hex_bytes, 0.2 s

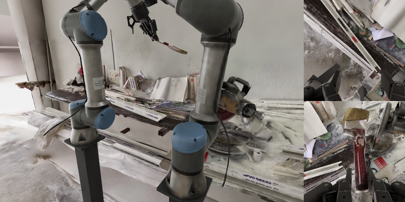R 14 -61 923, 49 83 27, 48 0 -88, 25. L -89 -111 1173, -3 98 21, 99 0 14, 64. Camera 501, 0 29 96, 100 0 0

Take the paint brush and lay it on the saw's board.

800800800800800800FFF8997CC8558057F97EC452
